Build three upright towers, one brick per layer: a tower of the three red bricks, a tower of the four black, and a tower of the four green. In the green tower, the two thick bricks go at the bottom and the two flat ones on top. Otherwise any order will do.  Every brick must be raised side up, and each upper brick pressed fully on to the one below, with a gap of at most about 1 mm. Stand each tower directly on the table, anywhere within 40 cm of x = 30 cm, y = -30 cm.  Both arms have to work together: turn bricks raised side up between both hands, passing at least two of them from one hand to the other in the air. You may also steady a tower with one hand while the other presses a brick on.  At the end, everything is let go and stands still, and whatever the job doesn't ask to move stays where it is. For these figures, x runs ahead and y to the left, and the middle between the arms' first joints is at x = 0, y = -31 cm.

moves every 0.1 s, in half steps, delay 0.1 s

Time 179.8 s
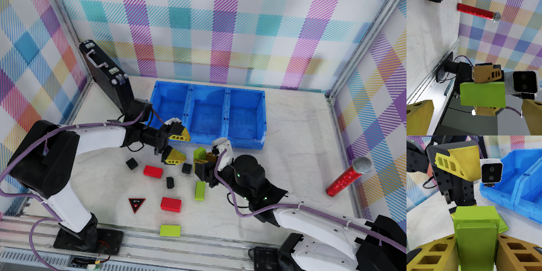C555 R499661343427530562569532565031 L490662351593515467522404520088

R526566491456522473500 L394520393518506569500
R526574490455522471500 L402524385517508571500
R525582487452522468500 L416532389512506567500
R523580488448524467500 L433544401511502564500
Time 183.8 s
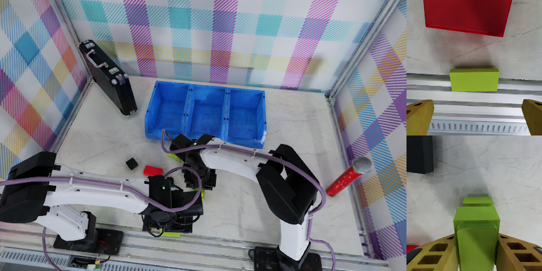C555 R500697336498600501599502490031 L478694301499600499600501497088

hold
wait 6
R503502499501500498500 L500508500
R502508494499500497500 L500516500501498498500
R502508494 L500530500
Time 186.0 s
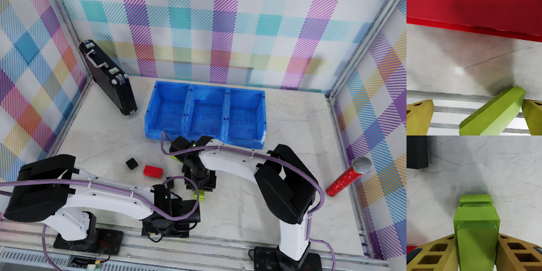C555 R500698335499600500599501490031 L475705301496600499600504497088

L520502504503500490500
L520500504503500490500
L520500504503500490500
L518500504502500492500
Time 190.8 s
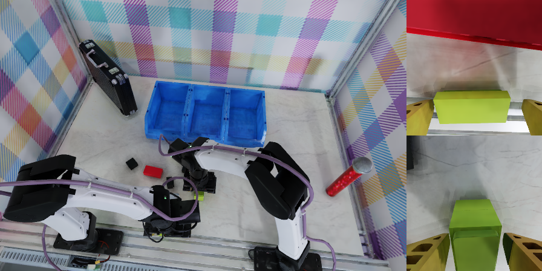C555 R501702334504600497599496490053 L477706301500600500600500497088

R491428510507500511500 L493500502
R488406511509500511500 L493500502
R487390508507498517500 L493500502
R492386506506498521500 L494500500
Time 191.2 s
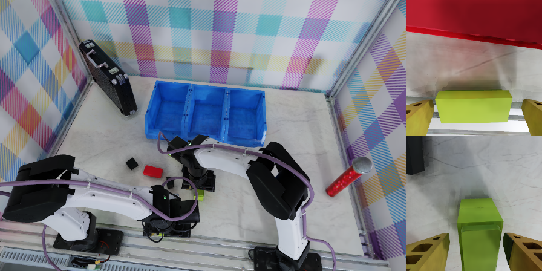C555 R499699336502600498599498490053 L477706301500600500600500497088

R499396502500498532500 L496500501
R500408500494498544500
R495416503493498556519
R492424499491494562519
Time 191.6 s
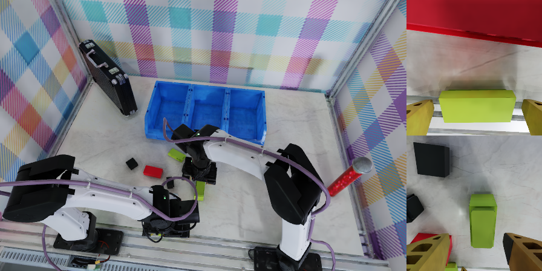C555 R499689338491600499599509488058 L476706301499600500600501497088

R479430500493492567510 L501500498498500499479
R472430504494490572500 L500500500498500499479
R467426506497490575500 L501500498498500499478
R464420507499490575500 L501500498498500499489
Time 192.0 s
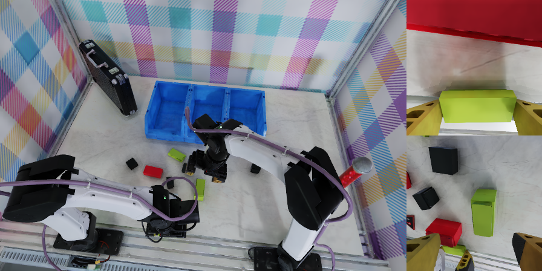C555 R501684340468594493594531484072 L476706301499600500600501497065

R463416509500490578500 L501500498498500499493
R463412509500490578500 L501500498498500499494
R465410510502490578500 L504488499498500499494
R465406510504490579500 L508476501499500497504
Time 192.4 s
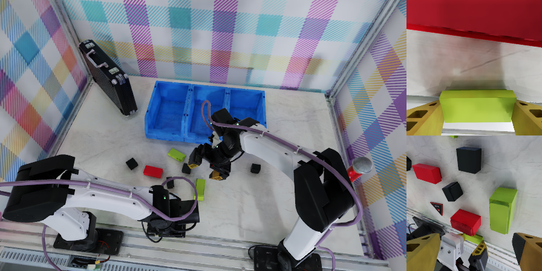C555 R500680343443581489582554479072 L476706301499600500600501497063

R466404508506490582500 L510450501502502494500
R466400508506490582500 L518426504504504489500
R468396509507490582500 L520418510510510480500
R469392511507492582500 L516424516518516476500
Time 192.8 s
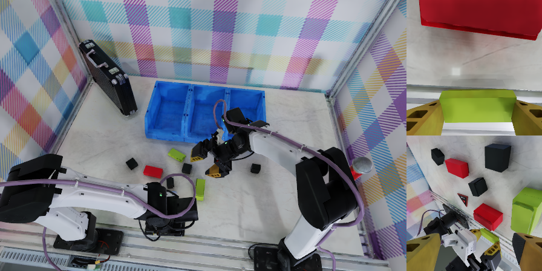C555 R499676345422561487563574475072 L476699301502600500600498497063

R472392510506492582500 L506436527527520473500
R475392511506492580500 L505446537534524471500
R474392510506492580500 L501454542539526470500
R474394509509490578500 L506460548540528467500
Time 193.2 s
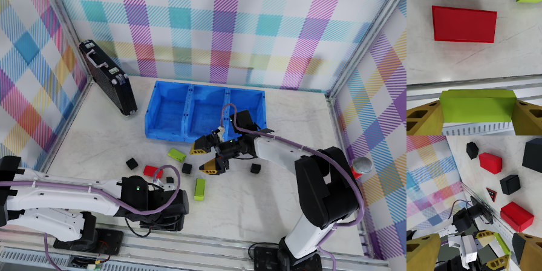C555 R496670348407535488537588471072 L476689304517598509598484488063

R466400502510488568500 L515458553541528463500
R458404499512488561500 L524454558542528459500
R457416490514486549500 L530450564543526457500
R458424480516486536500 L533448567544526455500
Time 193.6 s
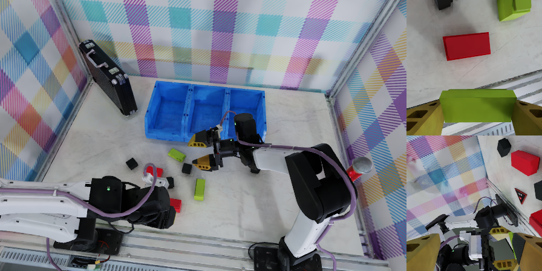C555 R493666352401513491515593466072 L472684309533592520592474470063

R468428469519484527500 L534446565544526453500
R482434471519486521500 L536442564544528453500
R497448478519490514500 L539438561543530451500
R500460479515492511500 L543434558543532451500
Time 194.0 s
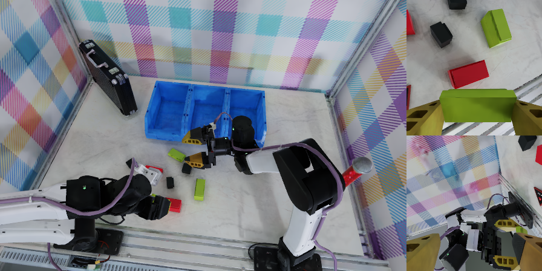C555 R488661352401503489506594468072 L471681318550581531583466456063

R499468477514490509500 L543430556544536449500
R501470477512490508500 L544424552544538447500
R500474479513492506500 L544418552545540445500
R500478481509494505500 L546414548547544444500
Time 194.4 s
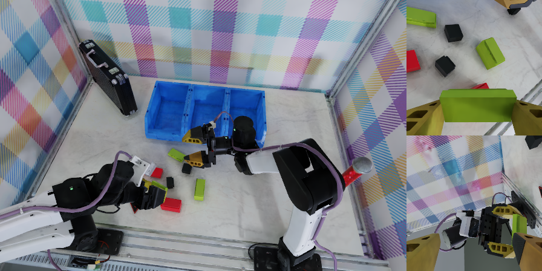C555 R488660351401501488505595470072 L470679327564567536573460444063

R500482487508496502500 L546408546550546442500
R501482492506498502500 L545404544554546442500
R501482498 L543400543559548441500
R500490500 L539402544558546443500
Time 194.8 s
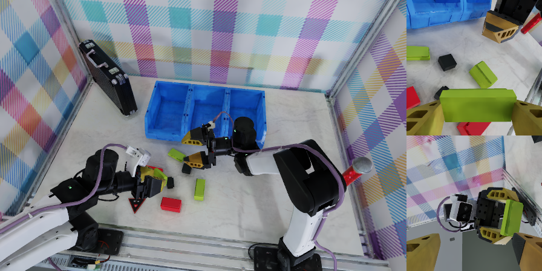C555 R488658349401500485504596473072 L471674335580548536557456431063

L535402543559544445500
R499504504 L533400536561542448500
R499504504 L528400526559536454500
R499504504 L526406519557532459500
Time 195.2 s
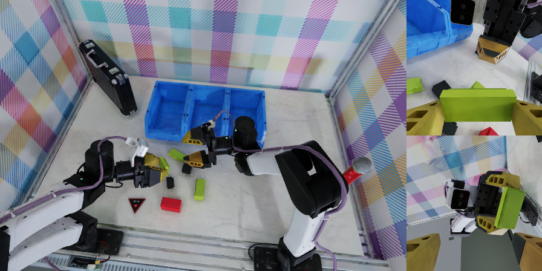C555 R488657349401500485503596474072 L474671343592528528539455420063

R499504504 L523414514551526466500
L522426511543520470500
L517434512538516474500
L513440511533512477500
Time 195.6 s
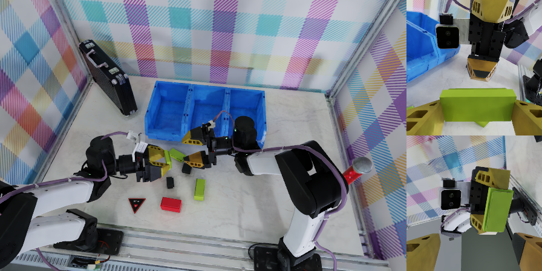C555 R488657349401500485504596473072 L477666345597514522526462411063

L513446511529510480500
L515450511526508483500
L514454509523506486500
L513456506521506488500
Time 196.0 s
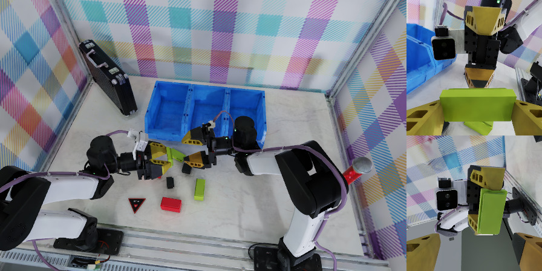C555 R488657349401500485504596473072 L478665347598508520521466408063

L510456507521506488500
L508460507518506489500
L508462507516506490500
L509462505516506490500
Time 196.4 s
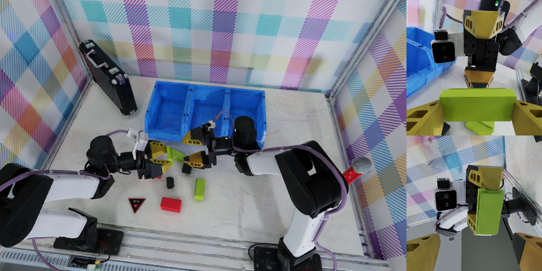C555 R488657349401500485504596473072 L478664347598506519520467408063

L507466504516504490500
L505474504513502494500
L502482501510500495500
L502486501508500496500
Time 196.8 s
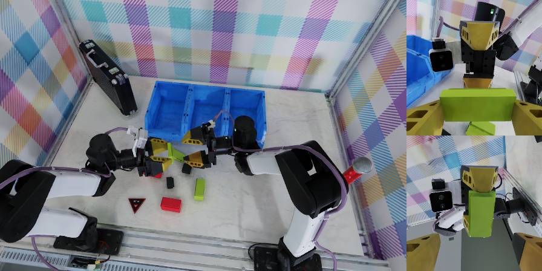C555 R488657349401500485504596474072 L479660348598503518518471406063

L500492500
hold
hold
L500504500
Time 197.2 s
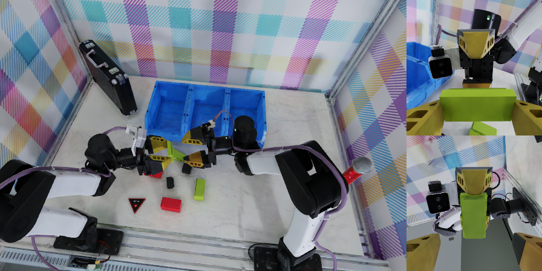C555 R488657349401500485504596474072 L479658348598500518517474405063

L500504500
L500504500
L500504500
hold
L500504500
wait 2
R494500500
R488498498501498498500
R475498498
R469500499501498496500
R470504501
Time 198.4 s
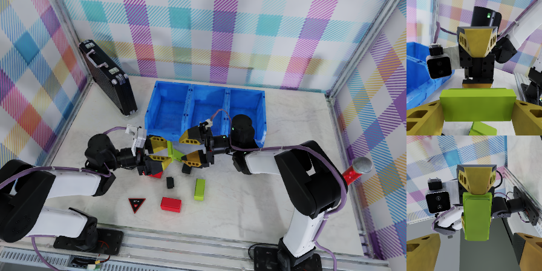C555 R485656348402500483504597475072 L479658348598500518517474405063

R473510504497502495500
R479514508495506494500
R481516508495506494500
R481514507497506497500
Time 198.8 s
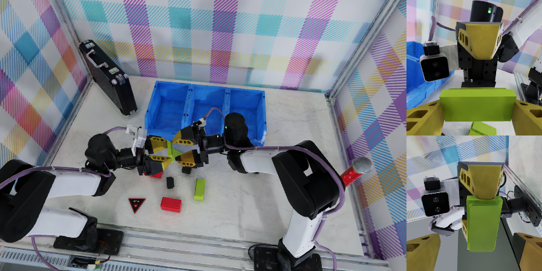C555 R481655347402501481505597476072 L479659348598500518517473405063

R485514508497506497500
R485512508497506497500
R485508508499506497500
R489506509
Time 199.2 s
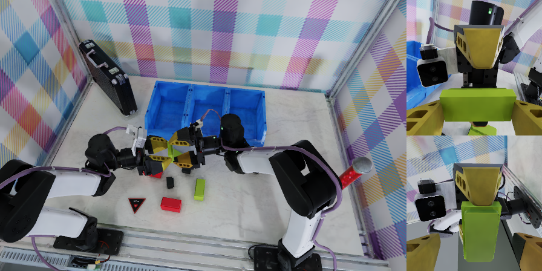C555 R479656347402501481506597476072 L479659348598501518517473405063

R493510508
R497512510497504497500
R499512508497504497500
R499510508
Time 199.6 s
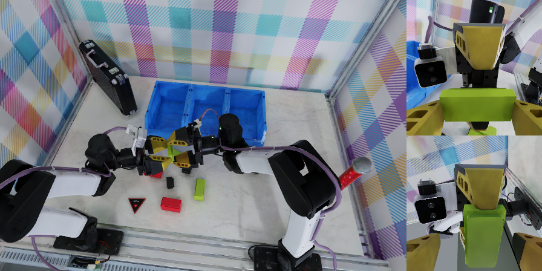C555 R478655347402501481506597476072 L479659348598501518517473405063

R499508508
R500508506
R500506506
R501504504
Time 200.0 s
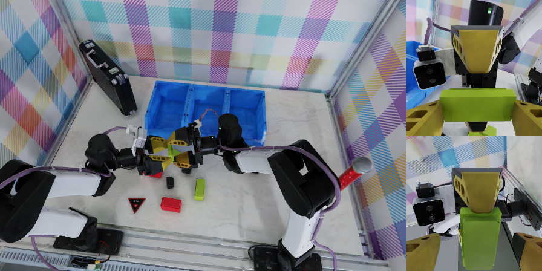C555 R478656347402502482507597475072 L479659348598501518517473405063

hold
hold
hold
hold
R500498500500500500467
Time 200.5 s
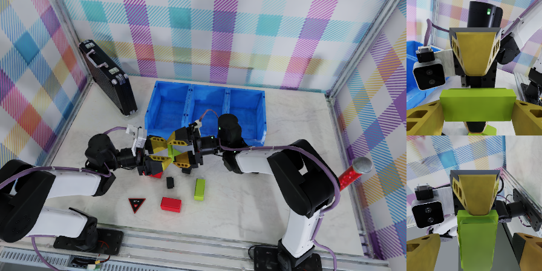C555 R477657348402503483507597475072 L479659348598501518517473405063

R498498499500500500467
R498498499500500500467
R498498499500500500484
R498498499499500502492
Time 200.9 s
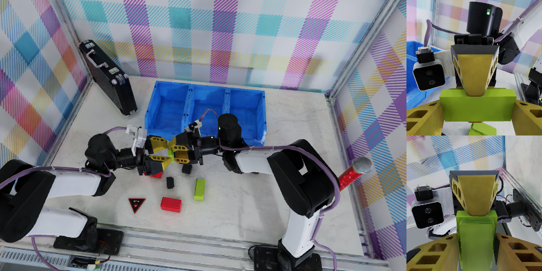C555 R477657348402503483507596474032 L479659348598500518518473405063

R498498499501500503494
R498498499501500503494
R498498499501500503494
R498498499501500503504 L498502499500500500526
L496500499500500500526
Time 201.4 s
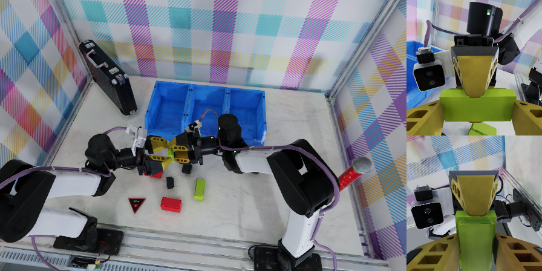C555 R477657348402503483507596474031 L479659348598501518518473405067

R507496498 L488500498500500500516
R515496499501500498500 L480500496
R530504499502500488500 L464502493499500504500
R545510498502500480500 L452502493496496507500
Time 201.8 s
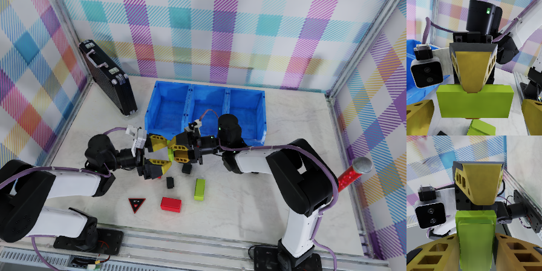C555 R477657348401502483506597475031 L479659347598501518517472405087

R552514494505500466500 L451504495491492516500
R553510492510500457500 L460516494483490526500
R550520482510498449500 L471532499474486536500
R551540472504498440500 L477538507468484540500
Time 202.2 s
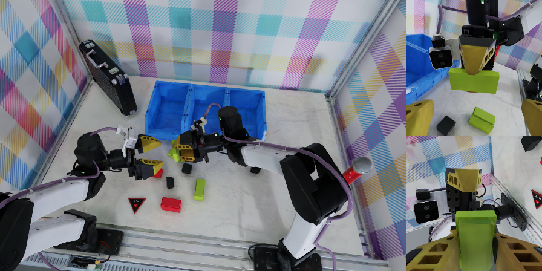C555 R481658350402517486519596480031 L472659346597508522524470408087

R557556466499498437500 L476546515465478545492
R561558461500500435500 L474552515464476547492
R560550458501498437500 L473550512468474548500
R557542459503498438500 L474544509470476547500
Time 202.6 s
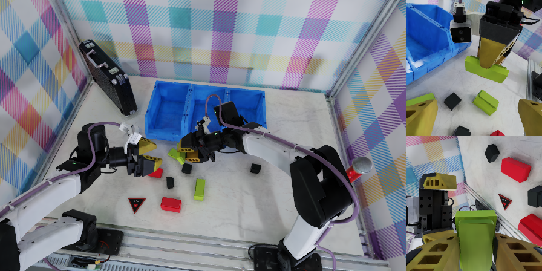C555 R486665350411544489545587482031 L469664349591531528539461417080

R553534458504498440500 L477538507472476548500
R549530457504496440500 L475534511475476547500
R549530457504498440500 L476534515474476548500
R552526462504498440500 L474536517472476548500
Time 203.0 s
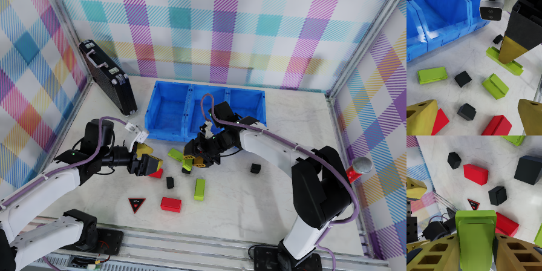C555 R490673348427568492568572485031 L467670349578554530556459428080

R552528462504500440500 L474534515472474548500
R556532463503500438500 L472530514473474546500
R556536463501500437500 L472528514473472546500
R557538466499502437500 L472526516473472544500
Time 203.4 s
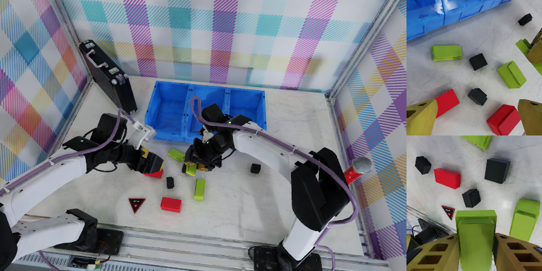C555 R493677345447585497584552489031 L465675351561575527571464439080

R557544466498504434500 L472526514473472544500
R560550464498506432500 L472526514473472544500
R556548463498508434500 L473526512473472546500
R556546463497508436500 L473524512473472546500
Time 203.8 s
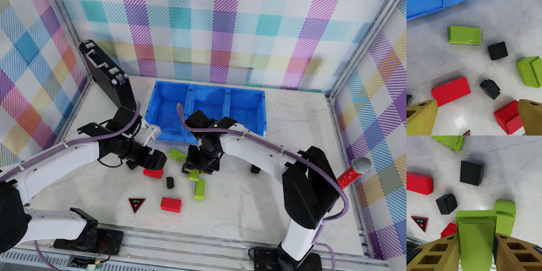C555 R496683343471596502595529492031 L463680352540589520583473452080

R546546462497508449500 L472524508473472546500
R538546460496508459500 L471524505473472546500
R536532465493506470500 L472514502481478534500
R536528467491506476500 L473516500481478534500
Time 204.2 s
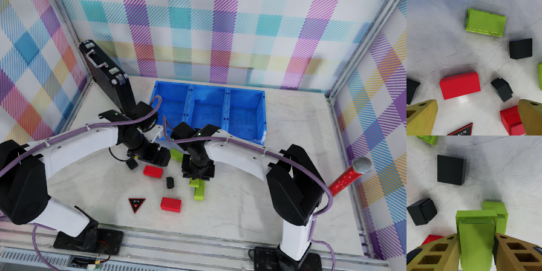C555 R496689340489599505599512492031 L462685355521597511592484464080

R536528467490506480500 L473516498478478537500
R536524467491504482500 L481522500481482532500
R533522469490502484500 L482524498486486525500
R534520471488502486500 L477518493490490518500
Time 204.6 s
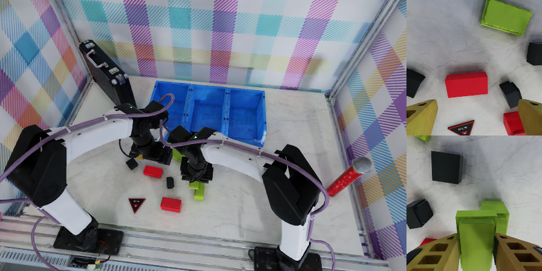C555 R496691339492599506599509490031 L461689355507600503596494473080

R536516474490502486500 L480514496493492515500
R536516474490502486500 L484512497494494513500
R536516474490502486500 L486514498494496511500
R531512476490502486500 L487516496497498510500
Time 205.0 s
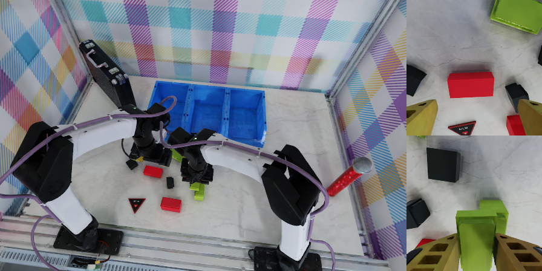C555 R496692339493600505599508490031 L460691355503600500597497476080

R524506483493502489500 L489514496497498510500
R519502487494502492500 L489512496498498508500
R514502490495502494500 L488512498498498508500
R509500492 L488510498498498508500
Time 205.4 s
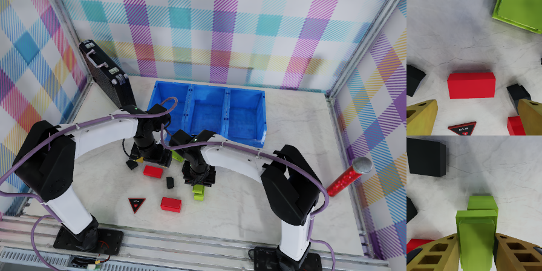C555 R499693337497600503599504489031 L460692355502600500597498476080

R506500495 L488510498498498508500
L488510498498498508500
L488508498498498508500
L490506497498500506500
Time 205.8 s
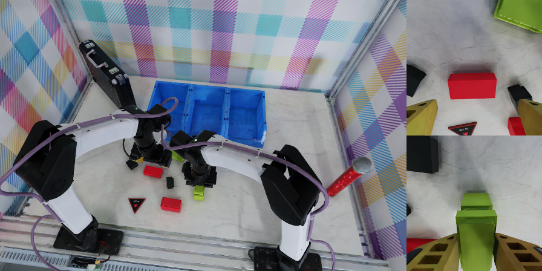C555 R500693336498600501599502489031 L460692355501600499597499477080

L492504498
L495502496
L495502496
L495502496
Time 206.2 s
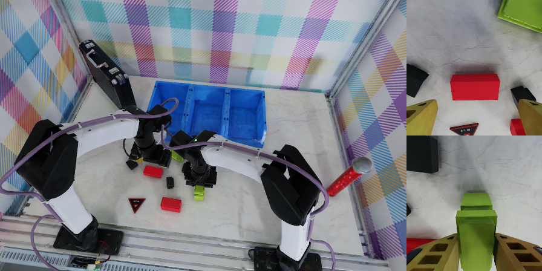C555 R500693336498600501599502489031 L459693355500600500597500477080

L497502495
L497500497
hold
hold
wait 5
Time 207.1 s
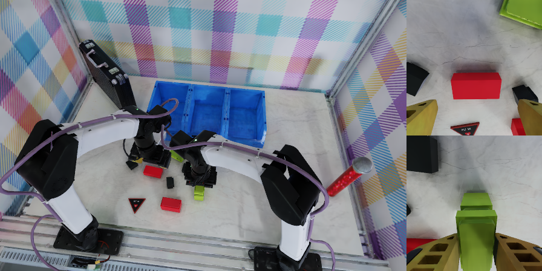C555 R500693336498600501599502489031 L459693355499600499597501477080

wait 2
R498502499500498500500 L502508501
R499504497498496499500 L500516500
R499504497 L500532500
R499504497 L501540503
R498504499 L507540511506500495500
